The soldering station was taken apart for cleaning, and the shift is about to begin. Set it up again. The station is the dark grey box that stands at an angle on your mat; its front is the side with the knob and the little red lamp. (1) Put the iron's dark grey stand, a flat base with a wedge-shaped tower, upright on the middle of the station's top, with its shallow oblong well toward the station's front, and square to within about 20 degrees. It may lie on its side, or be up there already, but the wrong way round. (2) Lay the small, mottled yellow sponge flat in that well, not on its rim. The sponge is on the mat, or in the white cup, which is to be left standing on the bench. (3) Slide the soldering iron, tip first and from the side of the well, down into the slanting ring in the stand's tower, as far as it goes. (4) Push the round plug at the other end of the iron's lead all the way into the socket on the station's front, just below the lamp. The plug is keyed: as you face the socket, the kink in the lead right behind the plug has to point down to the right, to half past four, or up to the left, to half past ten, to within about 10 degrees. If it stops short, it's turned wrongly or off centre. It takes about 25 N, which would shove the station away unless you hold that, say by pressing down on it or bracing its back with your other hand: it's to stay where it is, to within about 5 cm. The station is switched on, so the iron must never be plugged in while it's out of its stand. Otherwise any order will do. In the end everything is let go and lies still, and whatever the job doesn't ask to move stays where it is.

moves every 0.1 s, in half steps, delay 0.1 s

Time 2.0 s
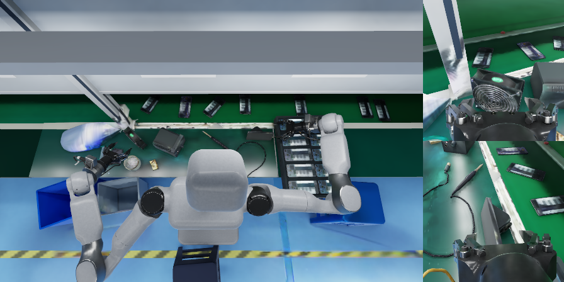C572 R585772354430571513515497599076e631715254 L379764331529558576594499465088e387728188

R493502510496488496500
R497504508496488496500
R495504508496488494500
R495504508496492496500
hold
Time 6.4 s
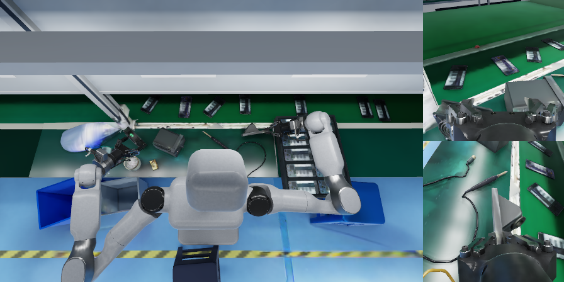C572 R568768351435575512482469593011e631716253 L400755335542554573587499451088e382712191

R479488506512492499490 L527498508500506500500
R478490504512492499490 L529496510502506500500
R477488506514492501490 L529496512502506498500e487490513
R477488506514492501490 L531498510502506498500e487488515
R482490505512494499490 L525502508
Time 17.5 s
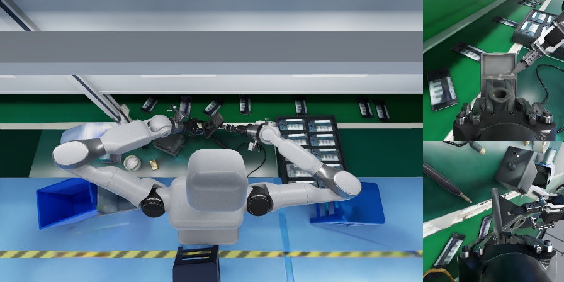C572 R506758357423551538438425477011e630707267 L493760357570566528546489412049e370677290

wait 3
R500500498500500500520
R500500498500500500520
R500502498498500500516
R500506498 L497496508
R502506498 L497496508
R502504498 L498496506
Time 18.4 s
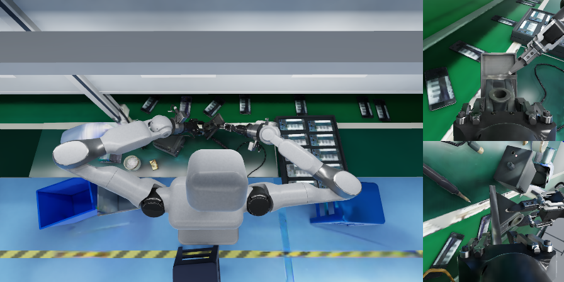C572 R506758356423551538439424477030e630707266 L493761356570566527546489412049e370677290

R502504500 L498498504
R510496495498502502500
R519490489496504504500
R521484488494504506500
R519482487494504506500
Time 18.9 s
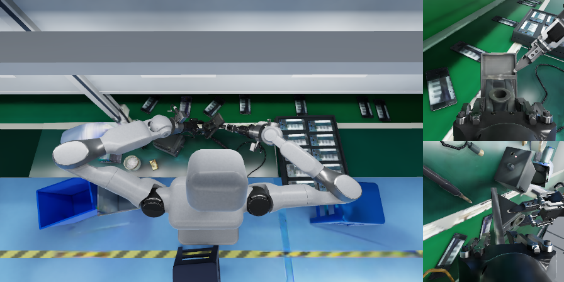C572 R509757355423551538439423481030e630709263 L493761356570566528546489412049e370677290

R521484490496504504500
R521484488496504504500
R513488491
R504494494494504506506 L488498497500506504490
R500500494489506507506 L477496492501512508490
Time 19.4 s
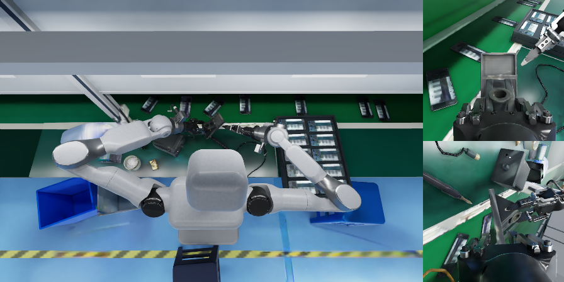C572 R514754353422550538442420487031e631714255 L493760356570567527545489411049e370676289

R502506494489508507500 L470494494501512510490e503478482
R500508494487508507500 L473496492501512510490e507472483
R498504494489506507500 L478498496501508510490
R498504496491506507500 L478500494499508508490
R498508496489508507500 L475498490501512510490
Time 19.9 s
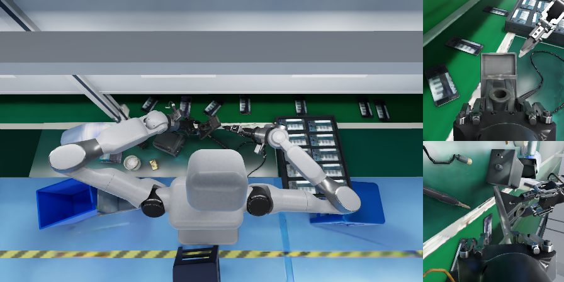C572 R514755352422549538447415498035e631715253 L487759354566572521536494407049e370672286

R498510494487510507500 L471498492501512510490e511472485
R498510494487510509500 L472496494501512510490e515466485
R498506494491506507500 L476498496501508510490
R498506496492506505500 L476498496499508508490
R496508496487508507500 L475498490499512510490
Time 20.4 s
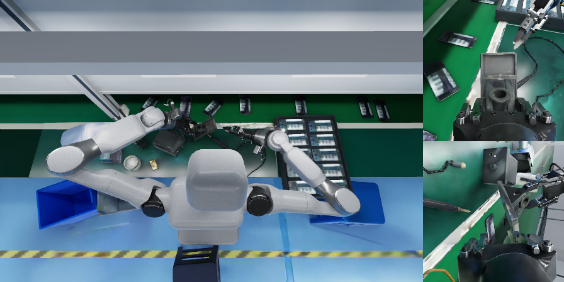C572 R514757351421547540453413510035e631717251 L481758352562577515526497404049e372667282

R496510494487508509500 L470498494501512512490e519468489
R498510494487508509500 L473496492501512512490e521464488
R498506496490506505500 L476498496501508508490
R498506496492506505500 L478498496501508508490
R496506496489508507500 L473498492499512510490e517476491
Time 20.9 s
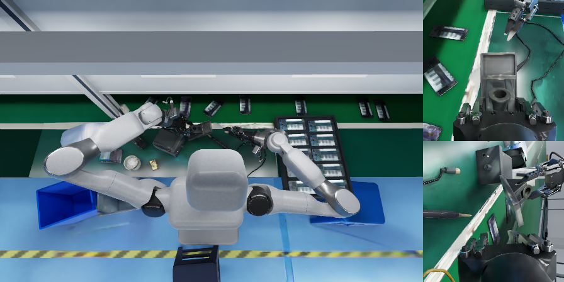C572 R514759350421546540459411522035e630717250 L474757350556582510516500401049e375662280

R496510494487508509500 L471496492501512512490e519472489
R496510494487508509500 L468498494501512512490
R498506496490506505500 L479498492499508508490
R498506494490506505500 L478498494501508508490
R498506496489508507500 L475498492501512510490
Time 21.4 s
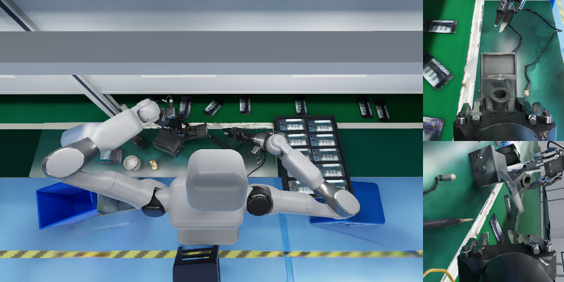C572 R514761350421545541467412534036e630717249 L468756347550587505505502400049e377658278

R498510494487508509500 L473496492501512510490
R496508494487508509500 L471496492501512510490
R498506496492506505500 L478498494499508508490
R498506496492506505500 L478498494499508508490
R498508496487508507500 L473498492501510510490
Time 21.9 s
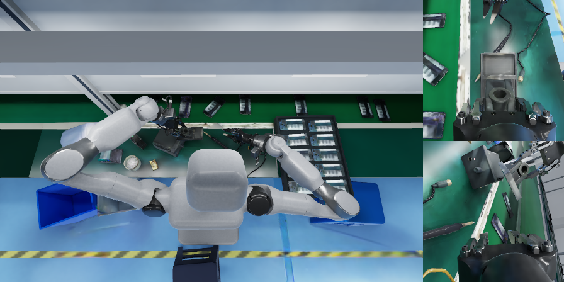C572 R514763349421544542476414545036e630718247 L461755345542591500493503400049e379656276

R496510494487508509500 L471498492501512512490
R496508494487508509500 L471498492501512512490
R498506494489508507500 L478500494499508508490
R498506496492506505505 L478502496499508508490
R496508494490506505505 L472506496501510510490
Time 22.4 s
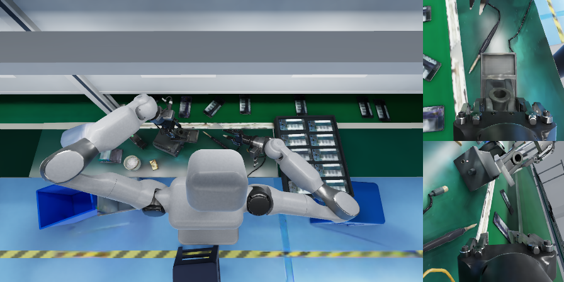C572 R513764348421543544485417554036e630718246 L456755343535594498483504401049e380654275

R498508496489508507500 L468506496501510510490
R496506494489508507500 L468506494499510510490
R498508494489508507500 L470506494499510510490
R498504496494504506500 L480504496500506506490
R498504496494504506500 L482508499500504504490
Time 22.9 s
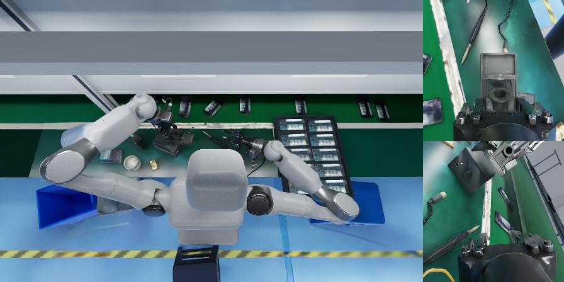C572 R513766347421542545493422562040e630719245 L449756342526596496473503404049e381653274

R498506498492506505500 L476514500500506506490
R498508496490506505500 L472516500499506508490
R496506496489506507500 L470516498499506508490
R498506496489506507500 L470516496500506506490e494506502
R498506496492506505500 L476514496500504506490
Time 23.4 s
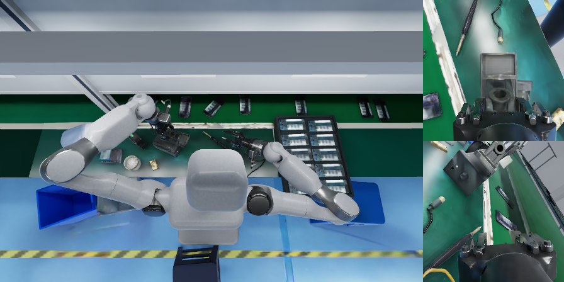C572 R513768347421542546501427569040e630719245 L442759342520598495466503406049e381653275

R498506496492506505500 L478516496498506506490
R496506494490506505500 L476518496498508506490
R498508496490506505500 L472520498500506506490
R498506494491506507500 L472520498500504506490
R498506496489508507500 L474520498500506506490
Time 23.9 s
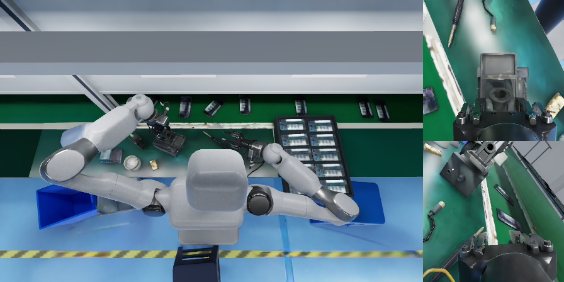C572 R513769346422541547509433574040e630719244 L436762343515599495461501408049e381654275

R498506496492506505500 L478516498498504506490
R496510494485510511500 L488510495
R497516492477516516500 L494506498
R497520490473518516500 L498504498
R497518490475518516500 L498504498
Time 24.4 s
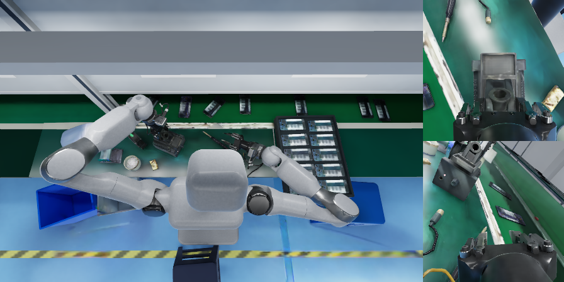C572 R513773345423541549525448582040e630719243 L434764343513599494459500409049e381654275

R497510492485510511500 L498502498
R497510492485510509500 L498502498
R496512494481512513500
R495512492483510511500
R498512494485510509505
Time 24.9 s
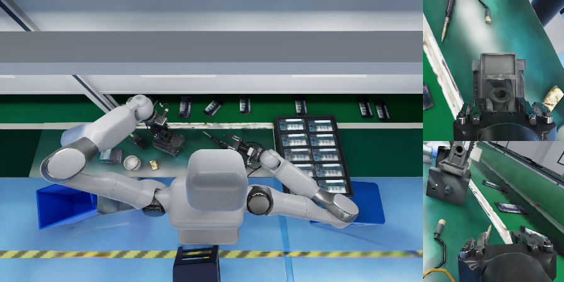C572 R513775344425541551538463585040e629719242 L433764343513599494459500409049e381654276

R497510492485510511505
R497510492485510509500
R496510494487508507500 Le508492497
R496508494487508509500 Le508490497
R496508494487508509500
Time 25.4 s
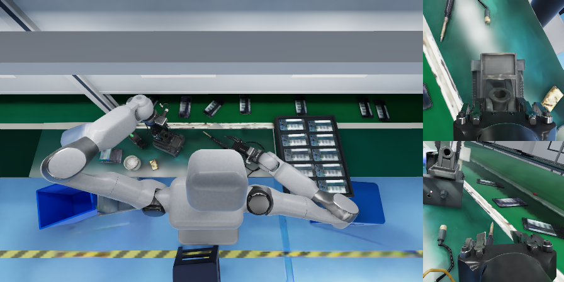C572 R512778343426541553548477585045e629719242 L433764342513599493459499409049e382653276

R496508494487508507500
R496510494485508507500
R496506494492504505500
R496506494492504505500
R498508496487508509500
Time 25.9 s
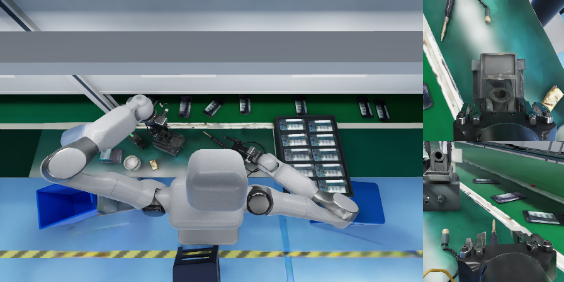C572 R512780342427542554555489583045e630718243 L433764342513599494459499409049e382653276

R496508494487508509500
R496508494487508507500
R496506494492506505500
R496502496
R496500498
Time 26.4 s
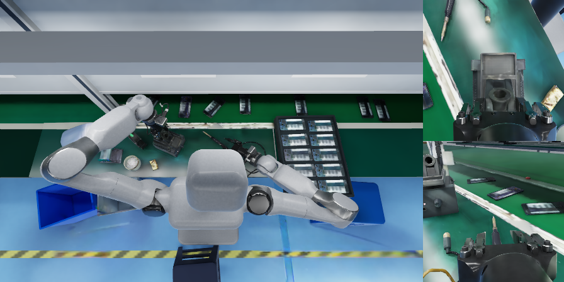C572 R512782341428542555561500579045e630718243 L433764342513599494459499409049e382653276

R496498498
R496498498
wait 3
L500504500
L500508500
L498510498500502500490
L498512498
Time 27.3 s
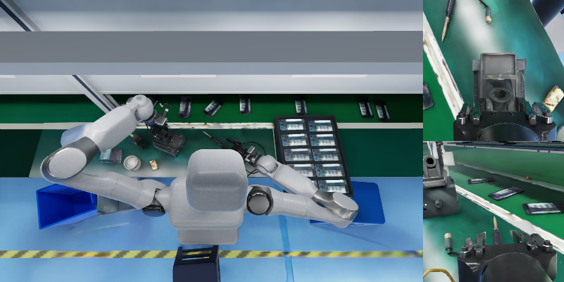C572 R512781341428542555561501579045e630718243 L433765343513599494459500409049e382653276

L500512498
L498512498
L498510498
L498510498500500500490
L500508498
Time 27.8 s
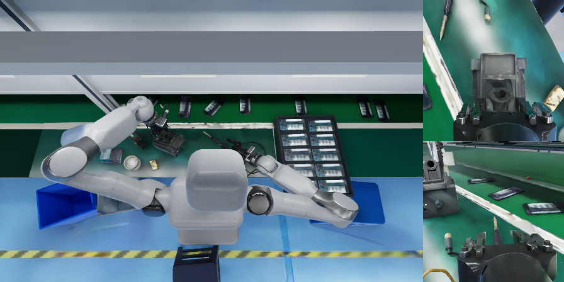C572 R512781341428542555561501579045e630718243 L433767343513599494458500409049e382653277

L500506498
hold
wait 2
L498504500
L498506500
L500506498
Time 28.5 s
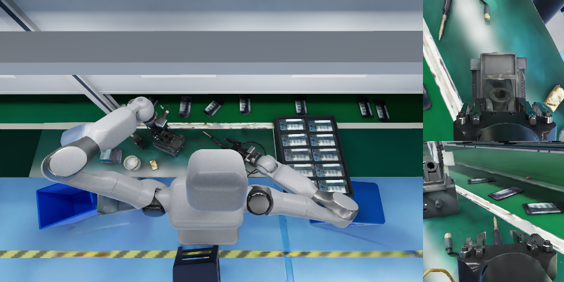C572 R512781341428542555561501579045e630718243 L433768343513599494458500409049e382653277

L500508498500498500490
L500500500
hold
hold
hold
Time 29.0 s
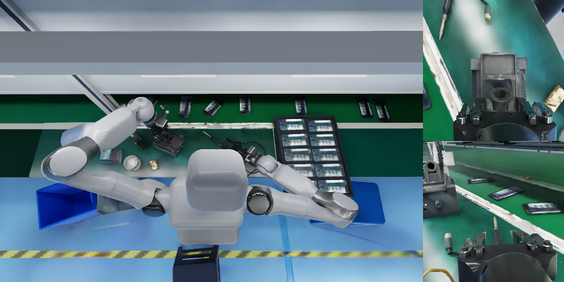C572 R512781341428542555561501579045e630718243 L433768343513599494459500409049e382653277

L500500500500500500522
L500500500500500500522
L500500500500500500519
L500502500500502500506
hold
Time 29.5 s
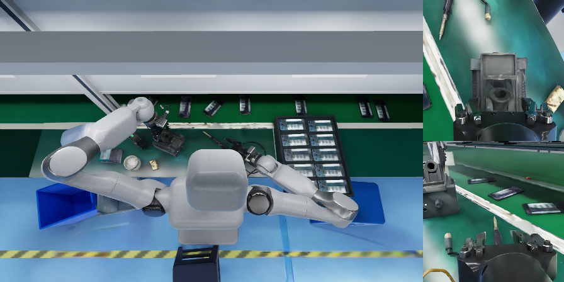C572 R512781341428542555561501579045e630718243 L433768343513599494459500409069e382653277

hold
hold
L498460496502498502500
L499420492502494504500
L490422479504484502505
L477446464504474498505
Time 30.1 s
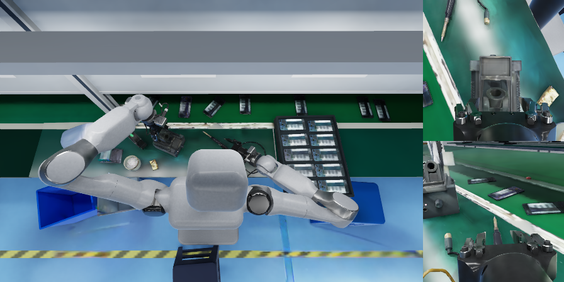C572 R512781341428542555561501579045e630718243 L433759341511599495462500407070e382652271

L477478458500478496500
L482496471500486496500
L484504473498486496500
L484504473498486496500e497502462
L486504473498486494500e501500460
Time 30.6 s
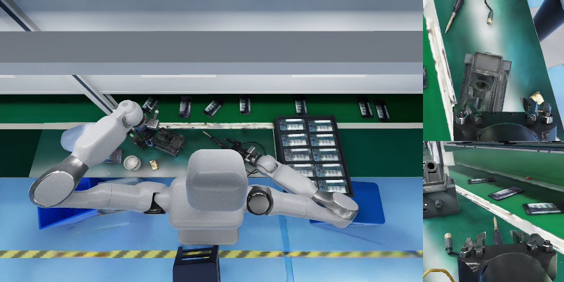C572 R512781341428542555561501579045e630718243 L428755333515599498479501402074e377654257

L488504479500490496500
L488504479500490498500
L486506477498488498500
L486506475498486496500
L486506475500486496500e503502458
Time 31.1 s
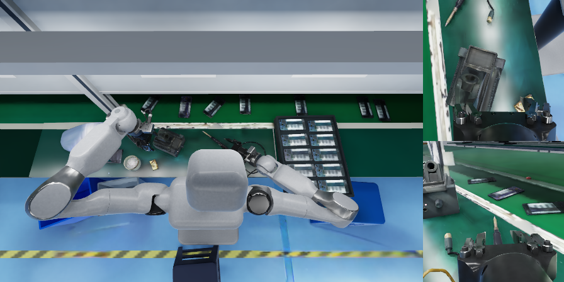C572 R512781341428542555561501579045e630718243 L424756328518598499489501401074e376655249

L486506473500486496500e507498456
L488504479498490498500
L489508481498490496500
L488514479500488496500
L488518477500486496500
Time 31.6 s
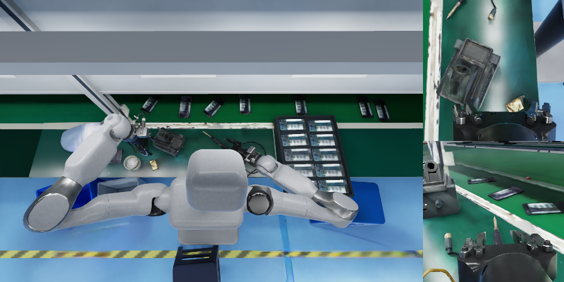C572 R512781341428542555561501579045e630718243 L420758322522598501502501400074e377657239

L488518477500488496500e508500469
L490516479500488496500e510498469
L490514479498488496500
L491518483498490498500
L493524485500490498500
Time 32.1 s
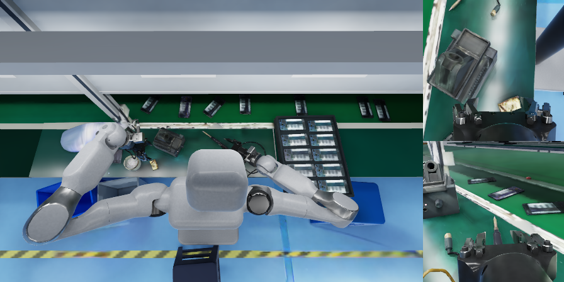C572 R512781341428542555561501579045e630718243 L418762318525597503511500401074e377658233

L495526486500490498500
L495526486500490498500
L493526485500492498500
L493528485500492498500
L495526486500492496500
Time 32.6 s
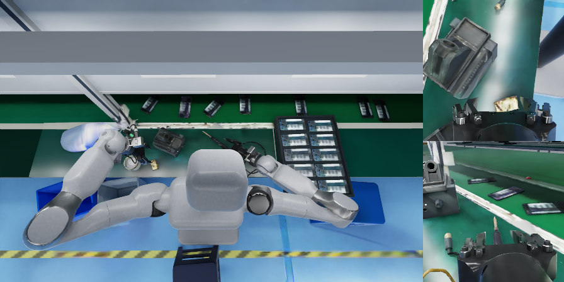C572 R512781341428542555561501579045e630718243 L416769315526596506521501402074e378659230

L497522486498492498500
L495522490498492498500
L497522492500494498500
L499520492500496498500
L501518490500496498500
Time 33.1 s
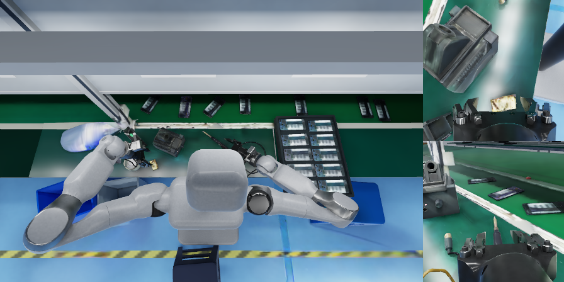C572 R512781341428542555561501579045e630718243 L414774313527596508526500404074e378659228

L501516492
L500514494500496498500
L498512496
L500512494500496498500
L500510494
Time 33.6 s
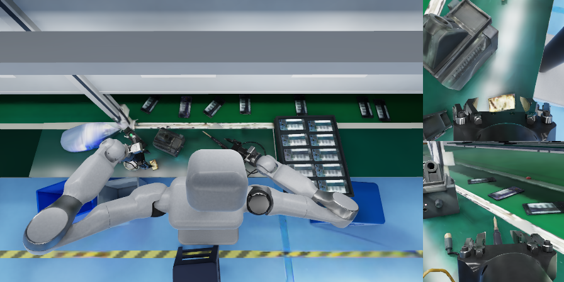C572 R512781341428542555561501579045e630718243 L414778312528596509530501405074e378660228

L502510494
L500508496500498500500
L500510496
L500510496500496498500
L500510494
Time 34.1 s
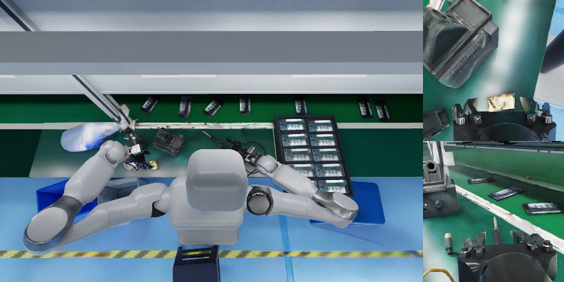C572 R512781341428542555561501579045e630718243 L413781311528595510532501405074e378660228

L502508494
L500508496500498500500
L500510496
L500510494498498498500
L500508496
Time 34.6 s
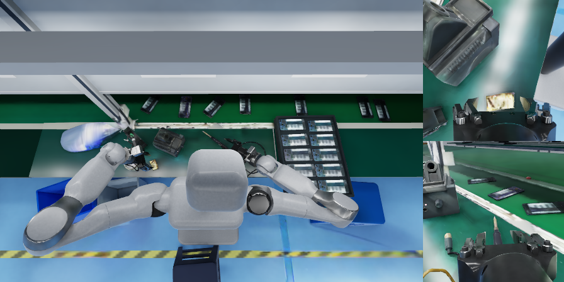C572 R512781341428542555561501579045e630718243 L413782310529595511534500406074e377660228

L500504498
hold
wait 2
L500512498500496500500
L498522498500494500500
L500526494500494500500
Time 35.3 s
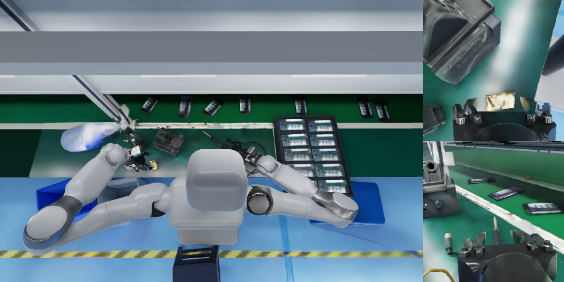C572 R512781341428542555561501579045e630718243 L413784310529595511536500407074e377661229

L500522494500494500500
L500520494498494500500
L500518496
L500516496500496500500
L500516496
